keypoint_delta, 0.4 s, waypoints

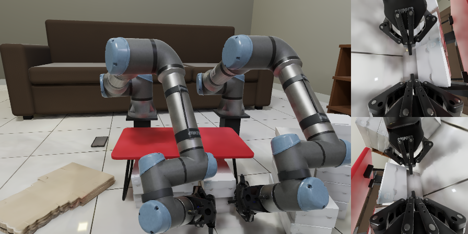R 121 513 675, 55 42 72, 2 86 -51, 0. L 206 510 680, -43 59 68, -3 -76 65, 1. Camera 569, 0 28 96, 100 -1 0

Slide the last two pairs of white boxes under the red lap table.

R501501518500500499500493504 L497502515505498503505492509
